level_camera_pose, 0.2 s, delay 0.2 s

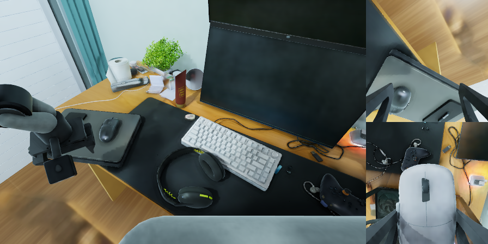R 538 127 265, -21 98 5, 42 5 91, 60. L -269 377 267, -4 99 12, -89 1 -45, 75. Base. Camera 533, 0 70 72, 100 0 0
R635532316479598505542505591060 L433594317496599512411501455075 B500500500

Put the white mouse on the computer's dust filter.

R645530313480597512555501584019 L433594317496599512411501455076 B500499503
